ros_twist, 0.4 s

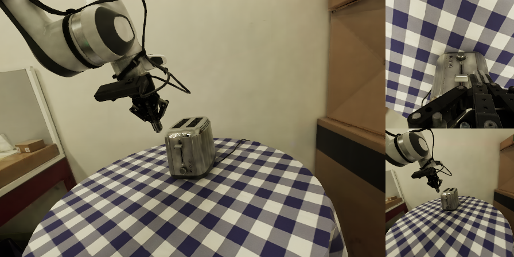R 643 -70 237, 25 -5 -97, 3 100 -4, 0. Camera 165 -370 378, 89 36 -28, 32 -93 -16

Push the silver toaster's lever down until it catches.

twist: {linear: {x: 0.034, y: -0.015, z: -0.029}, angular: {x: 0.03, y: -0.02, z: 0.04}}
gripper: {position: 0.000}
